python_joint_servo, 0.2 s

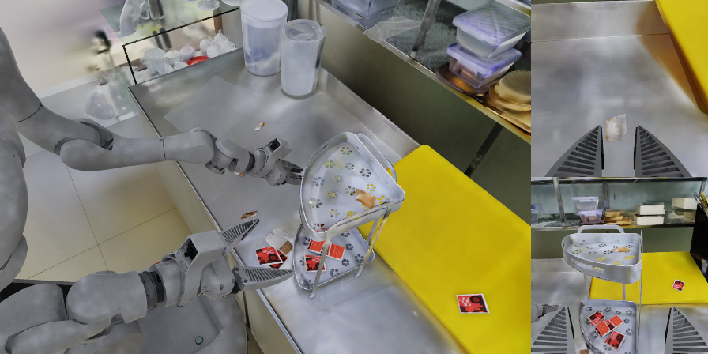R joints -129 4 7 -162 6 -16 6, 330 -258 318, 92 0 -38, -2 -100 -3, 119. L joints 43 -4 21 -78 -9 35 15, 646 31 39, 76 -11 -64, -15 -99 0, 41. Camera 126 -553 983, 34 53 -78, 84 -54 0
right.servo_j([-2.250, 0.076, 0.126, -2.834, 0.102, -0.277, 0.104])
right.gripper.move(0.119)
left.servo_j([0.744, -0.062, 0.361, -1.353, -0.158, 0.602, 0.266])
left.gripper.move(0.041)

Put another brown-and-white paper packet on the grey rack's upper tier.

left.servo_j([0.744, -0.063, 0.357, -1.354, -0.158, 0.599, 0.271])
